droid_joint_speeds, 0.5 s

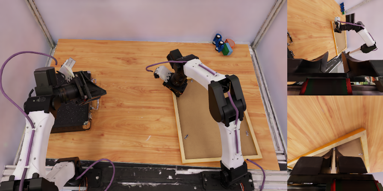R joints 25 126 99 -54 -8 -39, 395 -125 26, 10 19 -98, 90 -43 0, 8. L joints 7 58 55 -38 49 -27, 256 197 253, 59 -68 -43, -14 -61 78, 51. Camera -171 12 950, 51 3 -86, 2 -100 -2

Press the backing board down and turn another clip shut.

[0.00, 0.02, 0.04, -0.13, -0.08, -0.67, 0.94, 0.00, 0.00, 0.00, 0.00, 0.00, 0.00, 0.45]
